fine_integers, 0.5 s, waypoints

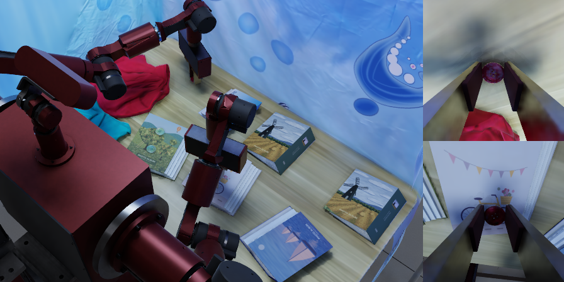R 387 -52 70, 1 -1 -100, 24 -97 1, 26. L 657 268 20, -1 0 -100, -41 -91 0, 27. Camera -256 -593 1300, 46 40 -79, 65 -76 0
38706,-5240,7035,31114,3821,204,2645,65685,26844,2000,30693,-6641,-122,2659

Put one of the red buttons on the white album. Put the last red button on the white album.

37813,-4215,4952,31204,3385,146,4057,59341,17549,7605,27561,-14543,-1643,1514
